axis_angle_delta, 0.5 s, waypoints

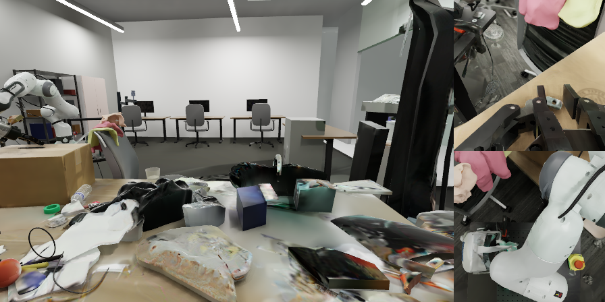R 536 -137 275, -28 79 -55, 92 38 7, 21. Camera 2338 -58 540, -79 58 -22, 59 80 0

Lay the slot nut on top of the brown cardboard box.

position: 0.2 -0.1 -0.3; rotation: -0.39 -0.92 0.00 0.6; gripper: 3.6
